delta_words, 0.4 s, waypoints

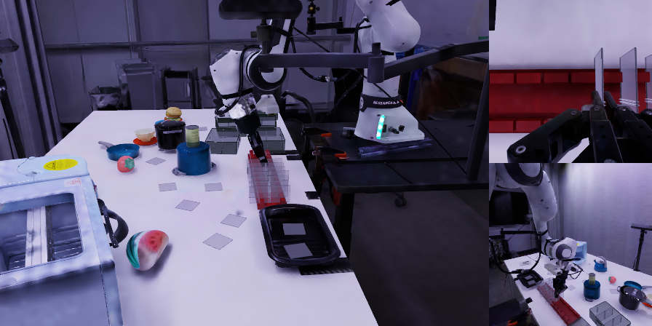R 58 480 1177, 37 93 2, 6 0 -100, 7. Camera 534, 0 38 92, 100 0 0

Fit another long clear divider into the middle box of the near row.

R right 2 up 25 away 3 tipaway 0 close 7
